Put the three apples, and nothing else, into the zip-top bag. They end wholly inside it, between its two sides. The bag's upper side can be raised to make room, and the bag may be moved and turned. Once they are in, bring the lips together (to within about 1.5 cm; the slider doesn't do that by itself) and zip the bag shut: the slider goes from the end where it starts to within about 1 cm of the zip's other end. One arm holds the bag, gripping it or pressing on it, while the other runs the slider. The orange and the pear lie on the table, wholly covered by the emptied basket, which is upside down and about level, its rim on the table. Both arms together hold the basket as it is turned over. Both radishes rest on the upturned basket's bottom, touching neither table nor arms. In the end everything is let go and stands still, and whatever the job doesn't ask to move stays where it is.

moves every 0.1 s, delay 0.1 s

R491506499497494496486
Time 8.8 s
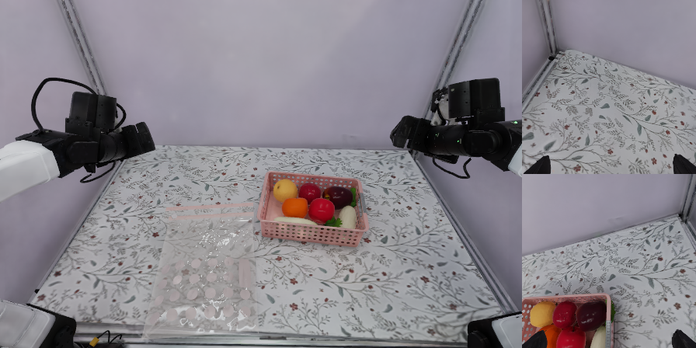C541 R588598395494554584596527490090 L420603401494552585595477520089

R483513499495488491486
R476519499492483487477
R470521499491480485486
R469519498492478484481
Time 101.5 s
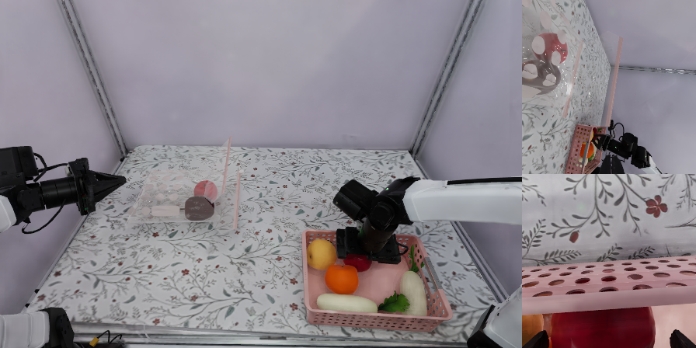C541 R561660354505598520599498488087 L422611376576525560518403518000

R497506503
R497504503
R497504503
R498504503
R498504502
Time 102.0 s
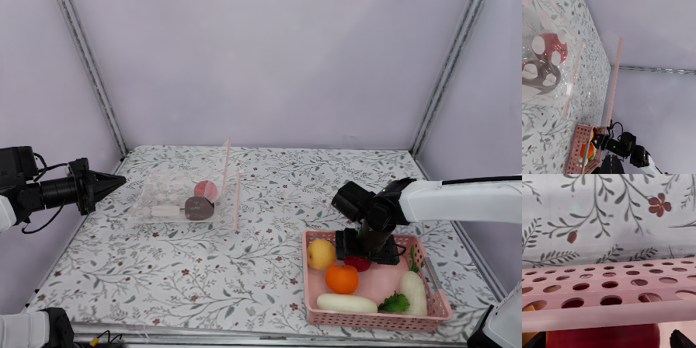C541 R561661354505598520599498489087 L422611376576525560518403518000

R498502502
R498501501
hold
hold
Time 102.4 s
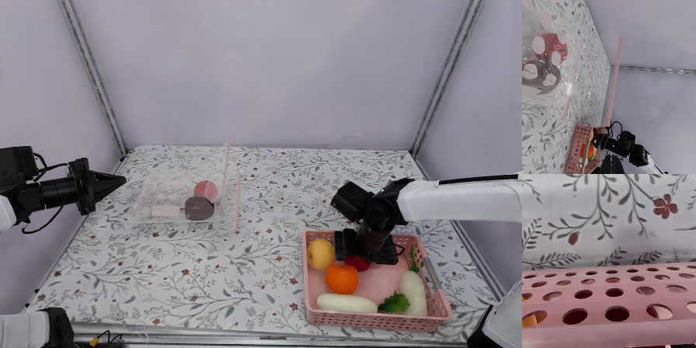C541 R561661355504598519599498490087 L422611376576525560518403518000

hold
hold
hold
R500499501500501500495
R500499501500501500495
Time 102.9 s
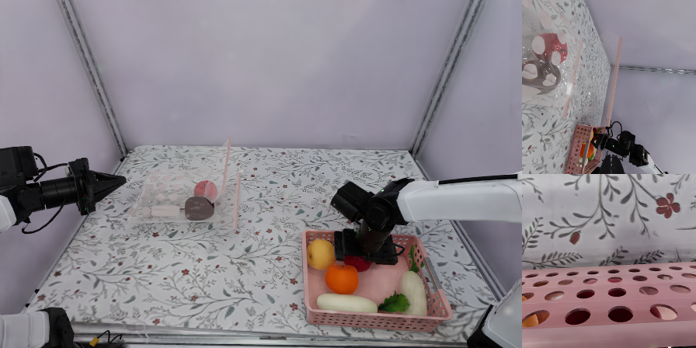C541 R561661355503598519599498490086 L422611376576525560518403518000

R500499501500501500490
R500499500500501500490
R500499500500500500490
R500498501500500500490
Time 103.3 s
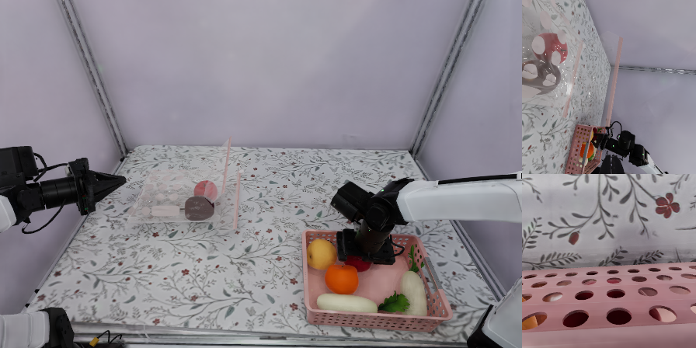C541 R561662355504598519599498490072 L422611376576525560518403518000

R500499501500500500490
R500499500500500500490
R499499500500500500490
R499499500500500500490
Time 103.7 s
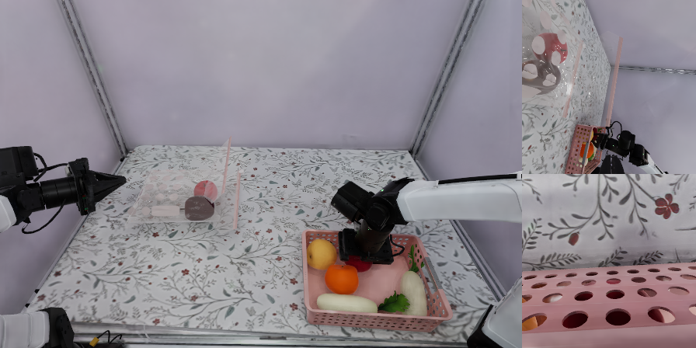C541 R561661355504598519599498490067 L422611376576525560518403518000

R499499500500500500495
R499499500500500500495
R499485499503500503495 L503500505499499504522
R499470498507500505505 L505500511498499508522
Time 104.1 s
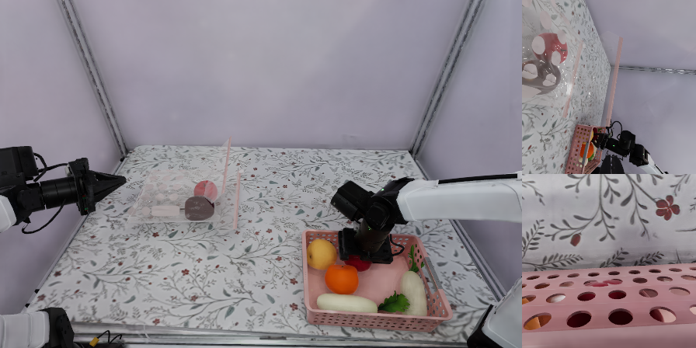C541 R561661355503598520599499490067 L422612376575526560518403519013

R499462498508500507500 L506500514497499510517
R499452497510500508500 L506499518497499512523
R500450496510501508500 L504501519496497513522
R501457494508501507500 L503503517496497512514
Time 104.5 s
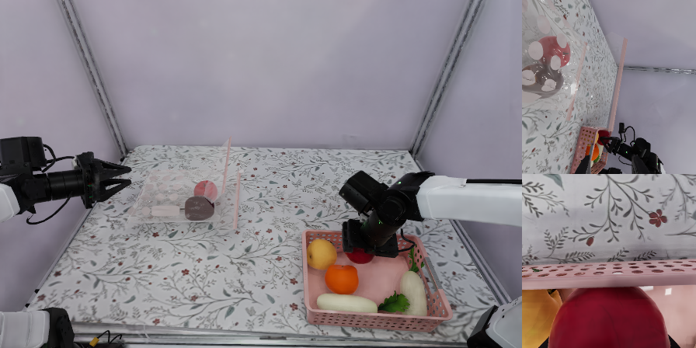C541 R560647355495596529599508490067 L424611381573534559527406521043

R502457493509501507500 L503503518496497513521
R501456493509500507500 L504503518496497514521
R501459493508500506500 L504503517497497514514
R496460499510497507500 L505503518497498517513
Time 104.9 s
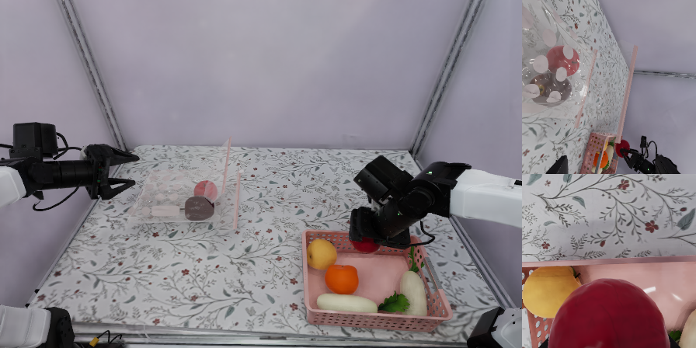C541 R560636354488593536598516490067 L426611385569543558536410524064

R492465503512495508500 L506504520496498519512
R485477510513489508500 L508503522495499523512
R477485517515483509500 L510504522495499526505
R469490524517479510500 L510506519495499528500
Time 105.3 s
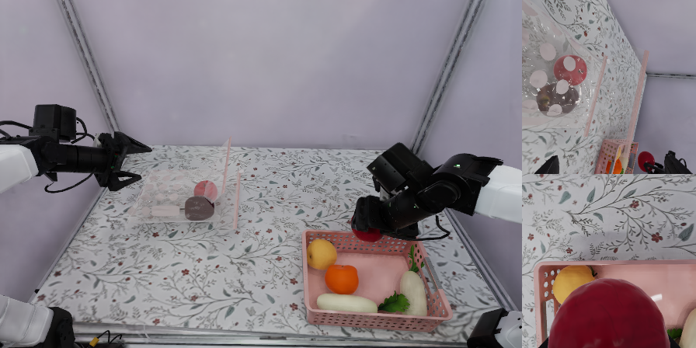C541 R557628356478587544597524500067 L432610393560558555554420526080

R466494528519477511500 L509508516495500530500
R465496529519476511500 L508509514496500531500
R464495531520475512500 L507508512496501532500
R462494531520475512500 L506507509497502532500
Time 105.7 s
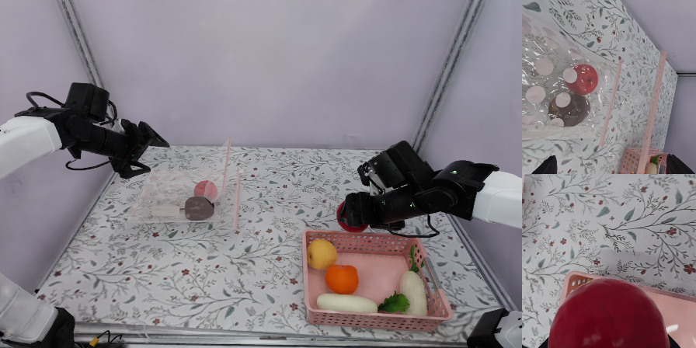C541 R550629362464580549593530519067 L437611397547572552571435526080

R462494531521474513500 L505506507498503533500
R461492530521474513500 L504507504499503533500
R461491529522474513500 L504506503499504533500
R461489528522474513500 L504505502500504532500
